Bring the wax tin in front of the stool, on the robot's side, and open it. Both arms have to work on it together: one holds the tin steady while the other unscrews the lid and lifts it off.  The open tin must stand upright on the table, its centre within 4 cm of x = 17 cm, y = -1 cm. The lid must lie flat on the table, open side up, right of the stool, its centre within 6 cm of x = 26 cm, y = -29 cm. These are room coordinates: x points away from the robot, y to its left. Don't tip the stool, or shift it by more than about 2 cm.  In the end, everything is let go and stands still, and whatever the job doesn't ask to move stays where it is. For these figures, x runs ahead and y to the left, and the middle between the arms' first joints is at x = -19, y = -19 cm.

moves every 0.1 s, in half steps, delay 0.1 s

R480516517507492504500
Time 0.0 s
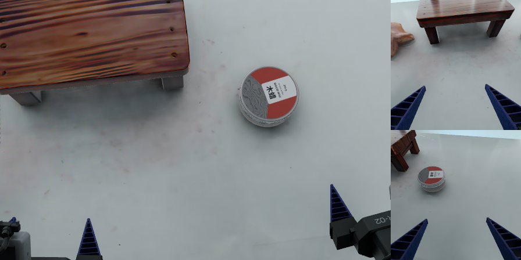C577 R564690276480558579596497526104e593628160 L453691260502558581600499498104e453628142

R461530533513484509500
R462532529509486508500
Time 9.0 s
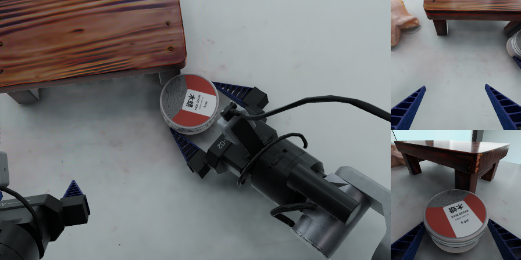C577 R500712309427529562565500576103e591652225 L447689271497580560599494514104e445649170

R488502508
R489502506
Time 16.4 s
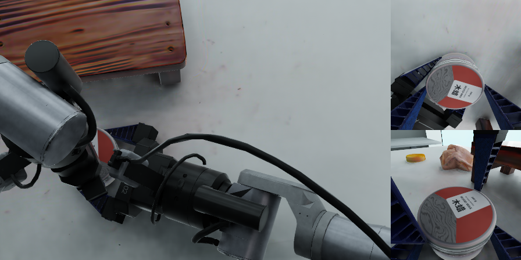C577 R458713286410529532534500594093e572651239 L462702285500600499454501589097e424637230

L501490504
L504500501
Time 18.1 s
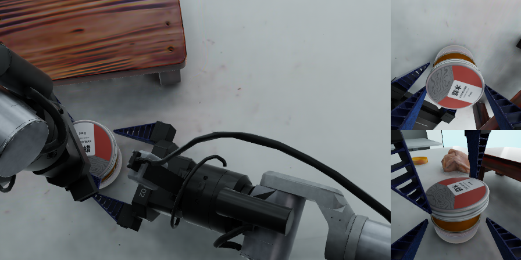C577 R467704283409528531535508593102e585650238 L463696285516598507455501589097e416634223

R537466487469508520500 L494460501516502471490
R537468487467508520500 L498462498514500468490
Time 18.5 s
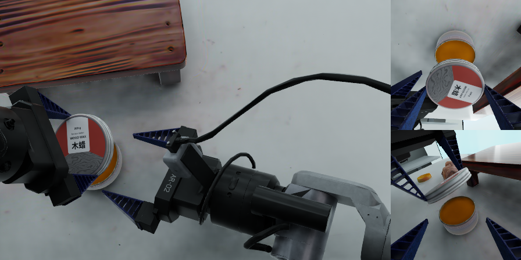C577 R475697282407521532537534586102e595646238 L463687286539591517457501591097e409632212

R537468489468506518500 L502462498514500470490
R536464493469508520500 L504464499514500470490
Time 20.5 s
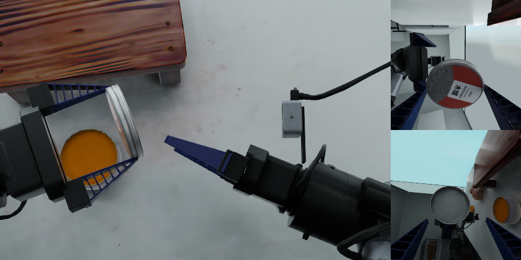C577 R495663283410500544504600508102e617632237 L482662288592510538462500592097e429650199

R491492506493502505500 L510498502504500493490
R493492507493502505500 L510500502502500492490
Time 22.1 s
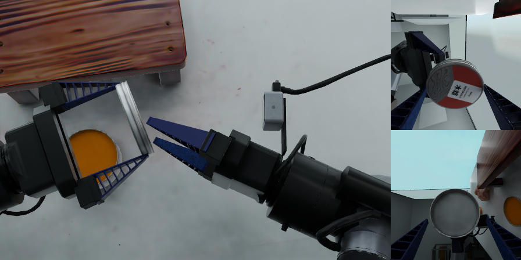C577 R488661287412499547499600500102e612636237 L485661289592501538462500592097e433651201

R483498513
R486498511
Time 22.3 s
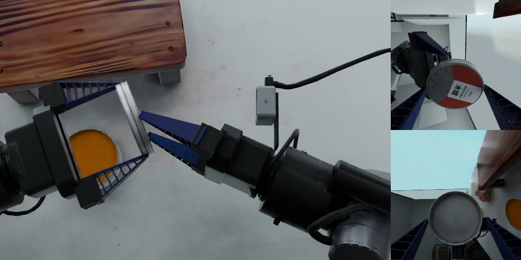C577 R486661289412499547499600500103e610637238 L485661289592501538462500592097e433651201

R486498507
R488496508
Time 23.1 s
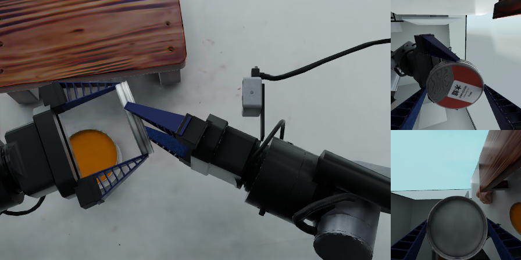C577 R483660291412499547499600500098e607639239 L485661289592501538462500592097e433651201

R500500500500500500460
R500500500500500500460
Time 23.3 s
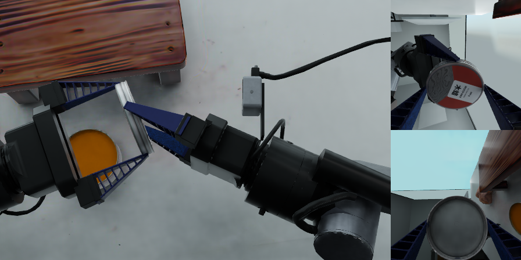C577 R483660291412499547499600500097e607639239 L485661289592501538462500592097e433651201

hold
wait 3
L500500498500500500514
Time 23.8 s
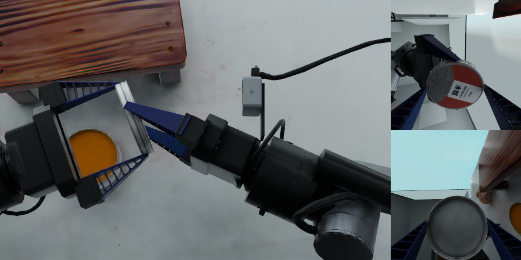C577 R483660291412499547499600500097e607639239 L485661289592501538462500592097e433651201

L500500498500500500507
L500500498500500500506
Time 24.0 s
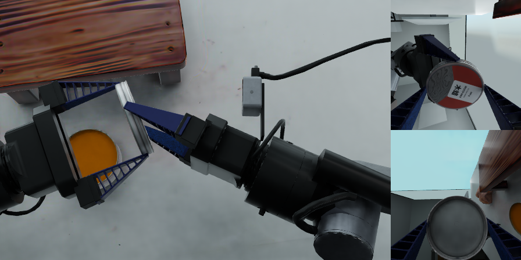C577 R483660291412499547499600500097e607639239 L485661289592501538462500593102e433651201

hold
hold
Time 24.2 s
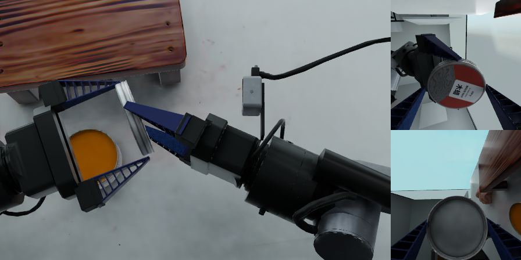C577 R483660291412499547499600500097e608639239 L485661289593501538462500593103e433651200

hold
R529502506504500493490 L477498493
R559506512507498483490 L453492482
R555504513509498485490 L452496486
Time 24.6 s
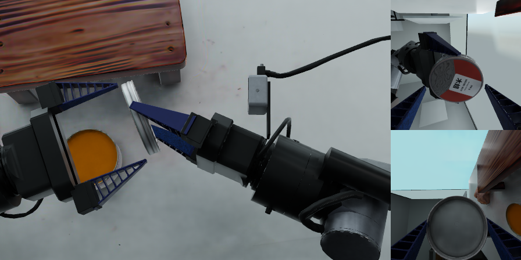C577 R489662292412504547505600502097e611636239 L481660287593500538462500593103e432651200

R547502511512498480490 L448496484
R554508515518496469490 L437492477
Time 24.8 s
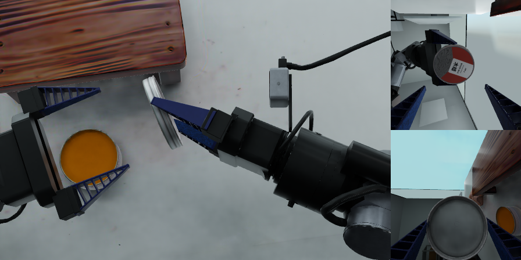C577 R493662293411508546512599506097e616632239 L477659285593500537463500593103e429649198

R538504514510498480490 L456496487
R536506515510498480490 L458496488
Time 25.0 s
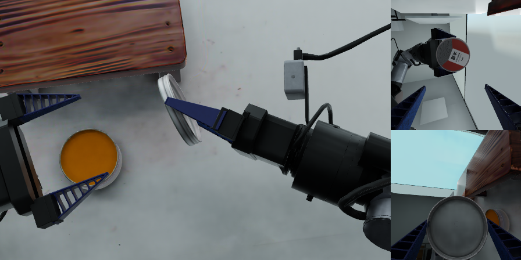C577 R498663296412514546521597511097e619629238 L472659283592501538462500592103e427648198

R551516518514496470490 L441492478
R539508518512498482490 L454496487
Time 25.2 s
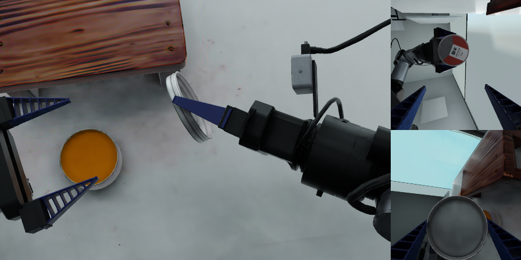C577 R503665297414521545531594515097e621627238 L466657281593500538462500593103e425647197

R533512517514498480490 L484500497
R544524523516496469490e515482495
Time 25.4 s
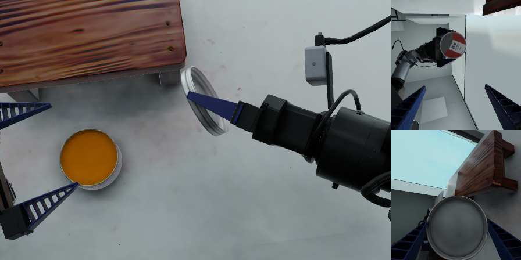C577 R506667298414525546537591520097e623624238 L465657280592501538462500592103e424647197

R555530533519496465490 Le488492500
R551532532521496465490 Le486490499
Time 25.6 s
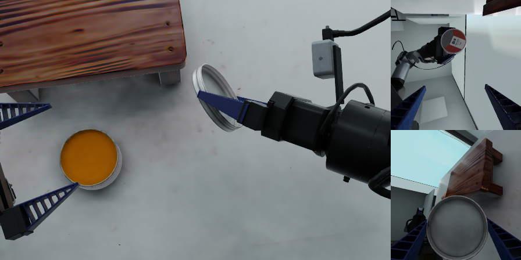C577 R512670301418533546548584526097e624622238 L465657280592500538462500592103e424646196

R548538536520496463490 L498504500
R546542536519498465490
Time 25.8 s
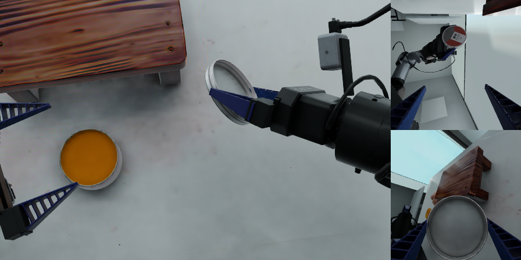C577 R516674305422540547558575532097e625621238 L465657280592501538462500592103e423646196

R538546536519498465490
R532552535519496465490
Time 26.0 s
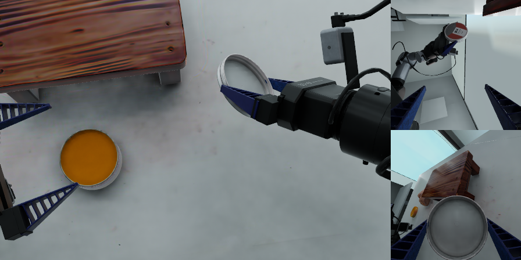C577 R521679308427547550567564537097e624623238 L465658280592501538462500592103e423646196

R526554534519496465490
R520556533519496465490
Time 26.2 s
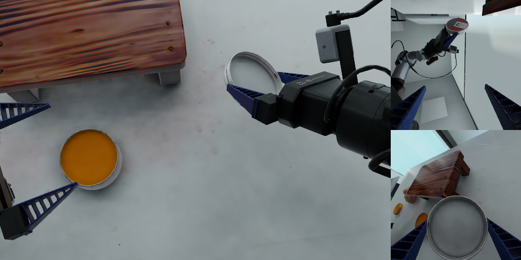C577 R524686312433553552574552542097e622626238 L464657280592501538462500592103e423646196

R513558529519496467490
R511562529519496465490
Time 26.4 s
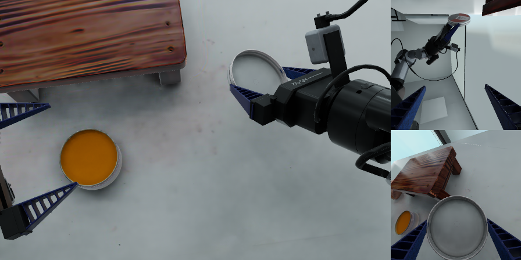C577 R526692315439557555579539547097e618629238 L464657280592501538462500592103e422645196

R506564522517496465490
R503558517514498468490 Le490494500
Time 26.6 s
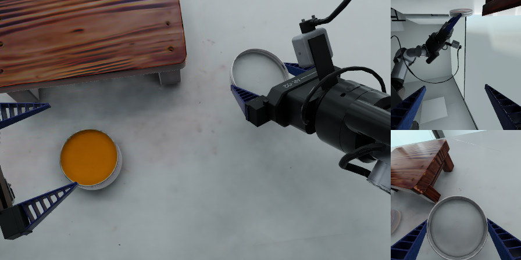C577 R526699317446561558583525550097e614634239 L464657280592501538462500592103e422645196

R500538510510498480490 Le490492500
R499532504509498484490
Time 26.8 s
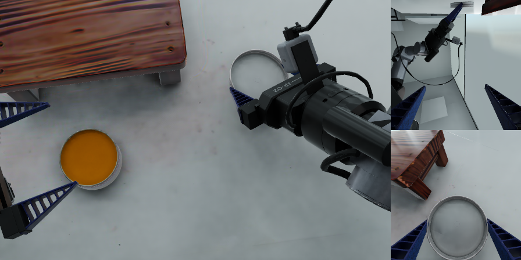C577 R526703318451563560584517551097e610637238 L464657280592501538462500592103e422645196

R501532504509498484490
R498532500507498485490
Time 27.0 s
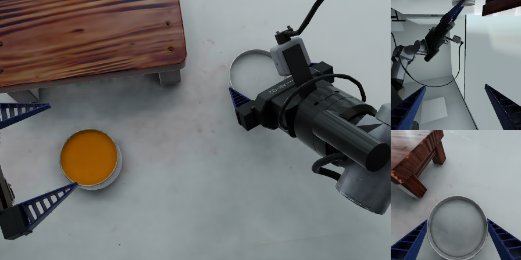C577 R526707319454563562585510552097e608639238 L464658280592501538462500592103e421645196

R502526502507498487490
R500522500504498489490
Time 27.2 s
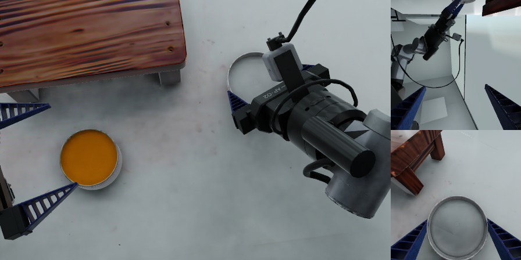C577 R526709320457564564585505553097e606641237 L464657280592501538462500592103e421645196

R500516498504498493490
R498510500
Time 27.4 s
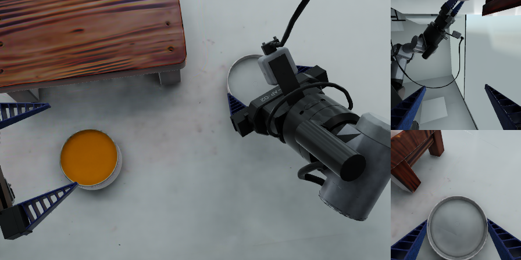C577 R527711319459565564585502553097e605642237 L464657280592501538462500592103e421645196

R500510500
R500512500
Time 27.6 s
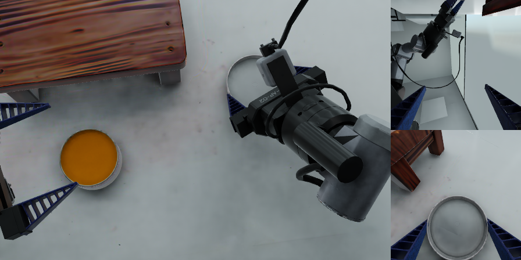C577 R527712320459565564585502553097e604642237 L464657280592501538462500592103e421645196

R498512500
R498512498
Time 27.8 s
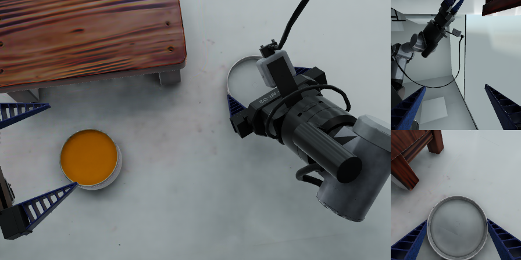C577 R527713320459565564585502553097e604643237 L464657280592501538462500592103e421645196

R500508498
hold
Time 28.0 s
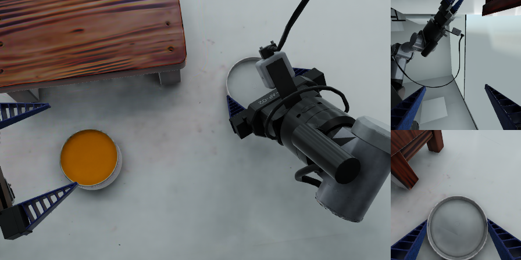C577 R526714320458564564585502553097e603643237 L464657280592501538462500592103e421645196

hold
hold
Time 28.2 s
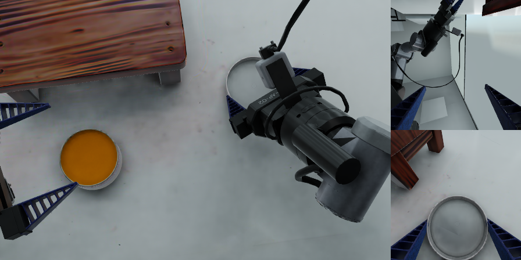C577 R526714320458564564585502553097e603643237 L464657280592501538462500592103e421645196

R500502498500500498514
R500502498500500498506
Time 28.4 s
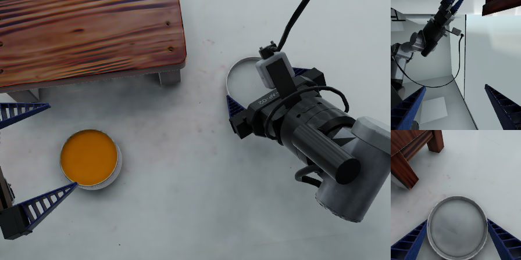C577 R526714320458564565585501553098e603643236 L464657280592501538462500592103e421645196

R500502498500500500505
hold
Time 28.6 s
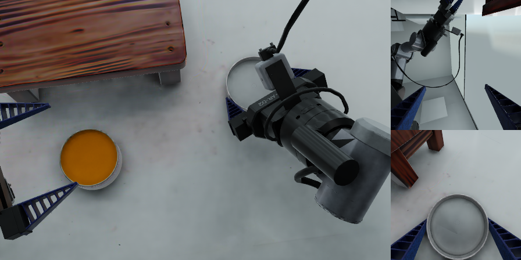C577 R527714319459565564585501553102e603643236 L464657280592501538462500592103e421645196

hold
hold
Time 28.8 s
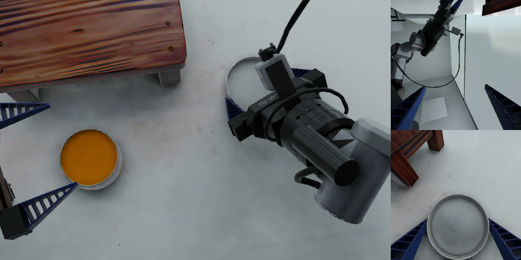C577 R527714319459564564585501553103e604643236 L464657280592501538462500592103e421645196

R512468482
R524440462
R530418453
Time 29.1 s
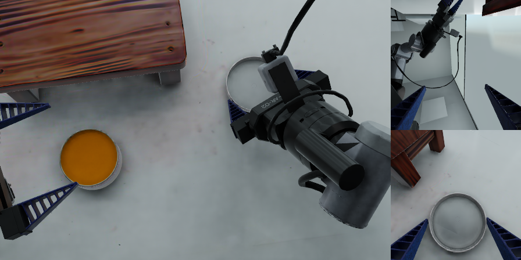C577 R529709316459564565585500553103e608641234 L464657280592501538462500592103e421645196

R529410447
R515444466
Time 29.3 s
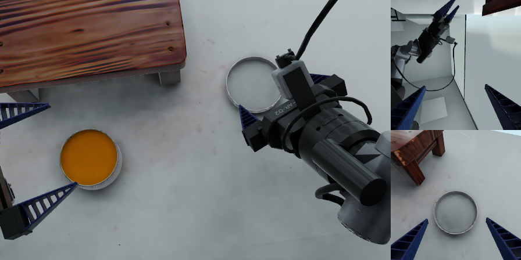C577 R533699311459564565585500553103e614638231 L464657280592501538462500592103e421645196

R500484488
R499502496
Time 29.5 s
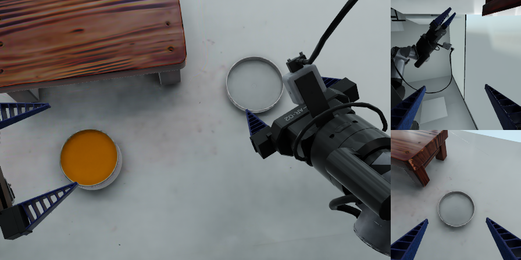C577 R533697309459564565584500554103e616636230 L464657280592501538462500592103e421645196

hold
hold
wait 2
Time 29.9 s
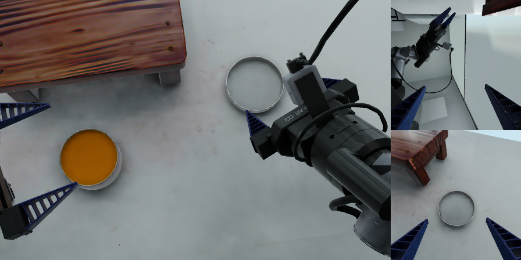C577 R533697309459564565584501553103e616636230 L464657280592501538462500592103e421645196

hold
hold
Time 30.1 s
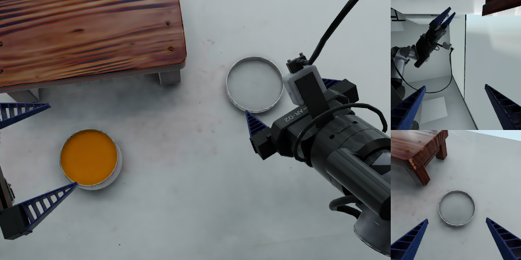C577 R533698309459564565585501553103e616636230 L464657280592501538462500592103e421645196

hold
hold
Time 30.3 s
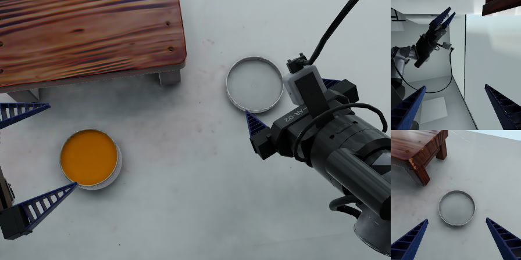C577 R533698309459564565585501553103e616636230 L464657280592501538462500592103e421645196

hold
hold
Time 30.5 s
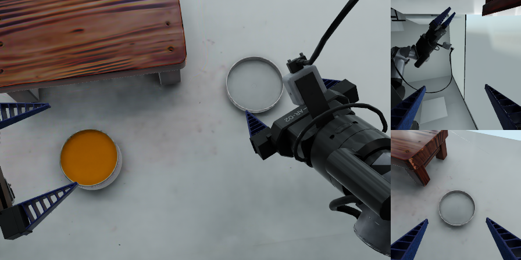C577 R533698309459564565585501553103e616636230 L464657280592501538462500592103e421645196

hold
hold
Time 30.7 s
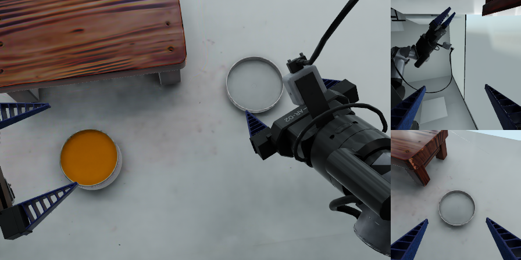C577 R533698309459564565585501553103e616636230 L464657280592501538462500592103e421645196

hold
hold
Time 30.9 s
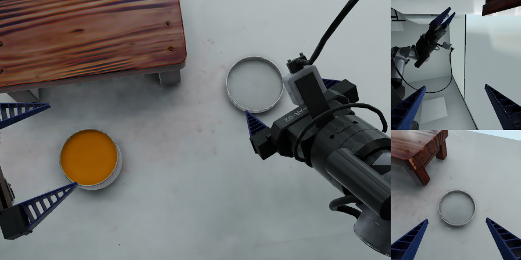C577 R533698309459564564585501553103e616636230 L464657280592501538462500592103e421645196

hold
hold
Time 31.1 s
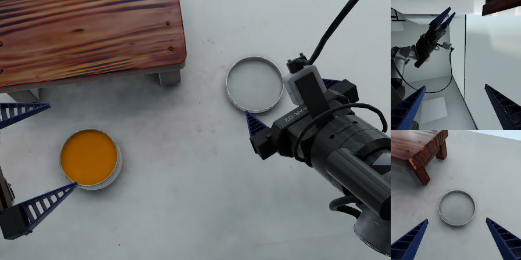C577 R533698309459564564585501553103e616636230 L464657280592501538462500592103e421645196

done
